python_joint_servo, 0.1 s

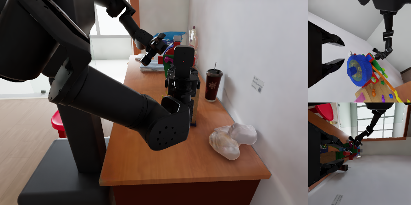R joints 124 -113 -86 -85 -73 -40 55, 428 -179 320, 17 99 -1, 99 -17 1, 46. L joints 119 113 75 -100 -59 20 68, 411 146 354, 31 -86 42, 73 -7 -68, 48. Camera 307 -780 552, 3 86 -51, 100 -4 -1
right.servo_j([2.159, -1.980, -1.493, -1.492, -1.280, -0.706, 0.964])
right.gripper.move(0.046)
left.servo_j([2.076, 1.976, 1.313, -1.740, -1.034, 0.351, 1.191])
left.gripper.move(0.048)

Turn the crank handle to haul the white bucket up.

right.gripper.move(0.045)
left.servo_j([2.158, 1.926, 1.296, -1.869, -0.838, 0.330, 1.153])
left.gripper.move(0.050)
